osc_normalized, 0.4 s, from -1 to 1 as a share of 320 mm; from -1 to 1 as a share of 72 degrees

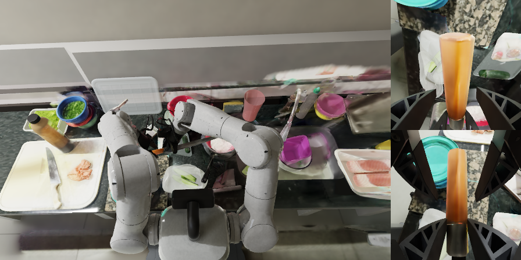R 349 126 258, -20 49 -85, 97 23 -9, 24. L 338 172 259, 0 -41 -91, 97 23 -10, 61. Camera -86 -5 1136, 52 -1 -85, -2 -100 0

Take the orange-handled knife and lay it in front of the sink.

[-0.001, 0.000, -0.002, 0.000, 0.000, 0.000, 1.00, 0.002, 0.042, 0.094, 0.000, 0.000, 0.001, -0.38]
